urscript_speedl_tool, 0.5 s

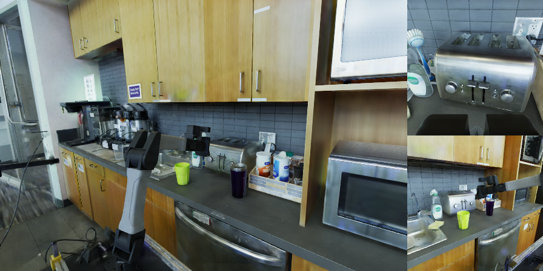R 18 309 1039, 48 28 83, 86 1 -51, 0. Camera 495, -1 19 98, 100 3 0

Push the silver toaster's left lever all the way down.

speedl(in_tool([0.001, -0.003, 0.032, 0.01, 0.04, -0.01]), a=5)
rq_move(255)
